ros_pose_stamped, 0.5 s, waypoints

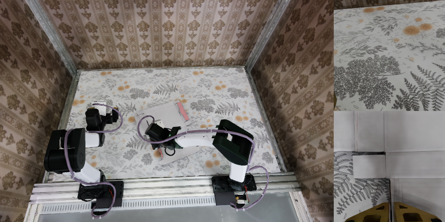R 226 50 32, 39 30 -87, 32 -93 -17, 1. L 393 321 84, 91 2 -41, -1 -100 -6, 93. Camera -146 25 935, 52 -3 -86, -5 -100 1
right_pose: {position: {x: 0.2265, y: 0.0504, z: 0.0322}, orientation: {x: -0.957, y: -0.142, z: -0.221, w: 0.122}}
right_gripper: {position: 0.0015}
left_pose: {position: {x: 0.3928, y: 0.3208, z: 0.0838}, orientation: {x: -0.840, y: 0.020, z: -0.542, w: 0.024}}
left_gripper: {position: 0.0928}

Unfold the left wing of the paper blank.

right_pose: {position: {x: 0.2243, y: 0.0451, z: 0.0229}, orientation: {x: -0.958, y: -0.144, z: -0.218, w: 0.117}}
right_gripper: {position: 0.0000}
left_pose: {position: {x: 0.3930, y: 0.3208, z: 0.0839}, orientation: {x: -0.840, y: 0.021, z: -0.542, w: 0.024}}
left_gripper: {position: 0.0930}
